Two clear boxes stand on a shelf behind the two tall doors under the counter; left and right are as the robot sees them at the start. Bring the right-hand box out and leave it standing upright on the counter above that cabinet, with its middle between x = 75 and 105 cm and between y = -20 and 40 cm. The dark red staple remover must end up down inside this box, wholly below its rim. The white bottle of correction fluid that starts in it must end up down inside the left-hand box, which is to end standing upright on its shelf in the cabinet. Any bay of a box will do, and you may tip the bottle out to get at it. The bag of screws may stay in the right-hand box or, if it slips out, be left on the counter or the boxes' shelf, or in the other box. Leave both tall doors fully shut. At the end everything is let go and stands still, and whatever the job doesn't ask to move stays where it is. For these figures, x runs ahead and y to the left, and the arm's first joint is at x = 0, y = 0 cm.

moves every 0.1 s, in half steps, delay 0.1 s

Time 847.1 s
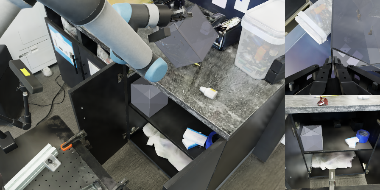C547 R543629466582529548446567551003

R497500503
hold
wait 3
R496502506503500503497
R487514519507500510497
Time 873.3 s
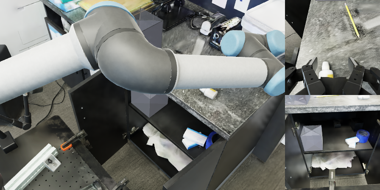C547 R569679439455579542572503570063

R524524457510504505500
R504514486
R499514496
R500514494
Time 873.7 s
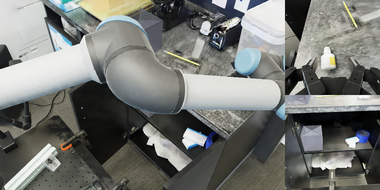C547 R574681431454574549573500568063

R500514494
R500512494
R499508496
R499504498
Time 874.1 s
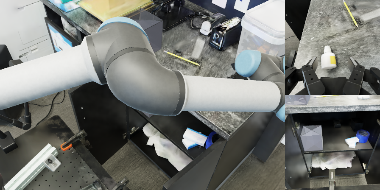C547 R574682431454574549573500568063

hold
hold
hold
hold
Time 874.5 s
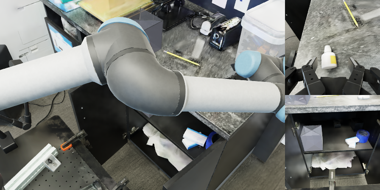C547 R574683431454574549573500568063

R494512500
R489522499
R485528500
R488522502
R489516504
